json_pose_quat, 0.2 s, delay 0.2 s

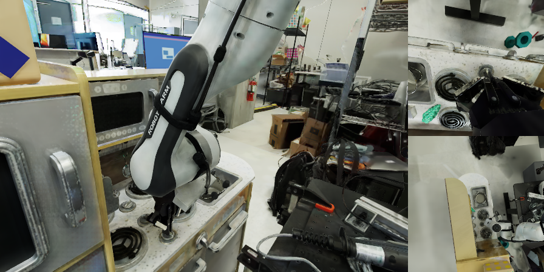R 604 108 28, 1 0 -100, -21 98 0, 9. Camera 248 398 484, 60 -72 -36, -75 -66 5
{"arm": {"position": [0.604, 0.108, 0.028], "rotation": [0.003, -0.105, 0.994, -0.001], "gripper": 0.009}}

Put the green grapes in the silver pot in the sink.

{"arm": {"position": [0.602, 0.106, 0.030], "rotation": [-0.001, -0.108, 0.994, -0.002], "gripper": 0.028}}
